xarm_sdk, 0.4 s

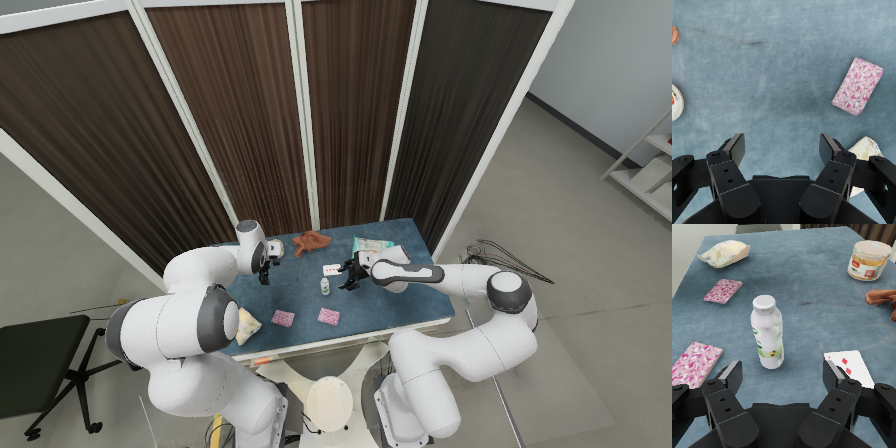R 450 -61 88, 2 80 -59, 100 -3 -1, 75. L 447 254 164, 0 1 -100, -100 -10 0, 70. Camera -124 -23 1151, 65 -3 -76, -6 -100 -1
right.set_servo_cartesian([450.0, -61.2, 88.4, -179.1, -53.5, 87.3])
right.set_gripper_position(750)
left.set_servo_cartesian([447.0, 254.0, 164.0, 179.9, 0.3, -84.4])
left.set_gripper_position(698)

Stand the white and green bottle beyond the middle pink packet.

right.set_servo_cartesian([506.7, -56.5, 112.4, -180.0, -24.3, 87.5])
right.set_gripper_position(753)
left.set_servo_cartesian([447.0, 254.3, 164.2, 179.9, 0.3, -84.4])
left.set_gripper_position(702)
